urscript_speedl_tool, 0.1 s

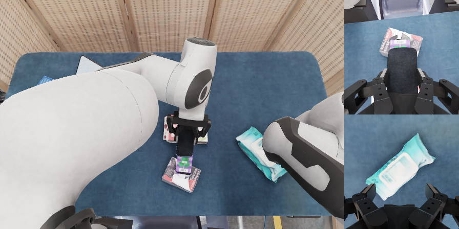R 343 695 175, -3 100 0, -9 0 -100, 85. L 48 689 201, -6 89 -45, -99 -1 13, 47. Camera 841, 0 92 39, 100 0 0

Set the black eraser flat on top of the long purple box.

speedl(in_tool([0.000, 0.002, 0.005, 0.00, 0.00, 0.00]), a=5) # right
rq_move(0) # right
speedl(in_tool([0.003, -0.001, -0.003, 0.00, 0.01, -0.03]), a=5) # left
rq_move(232) # left
